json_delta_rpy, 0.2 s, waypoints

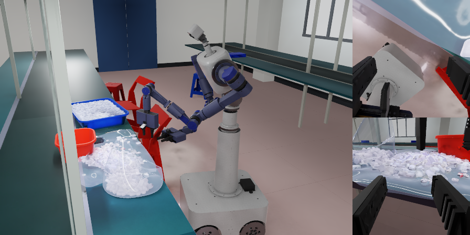R 480 212 72, 85 53 1, 53 -85 1, 36. L 559 207 107, -1 0 -100, 70 -72 0, 61. Base. Camera 635 1997 872, -13 -93 -34, -99 14 0

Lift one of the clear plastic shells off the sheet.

{"right": {"position": {"x": 0.0, "y": -0.1, "z": -0.1}}, "left": {"position": {"x": -0.1, "y": 0.1, "z": -0.1}, "rotation": {"roll": 0.1, "pitch": 0.0, "yaw": 0.0}}, "base": {"forward": 8.8, "left": -4.0, "turn_left": -0.5}}
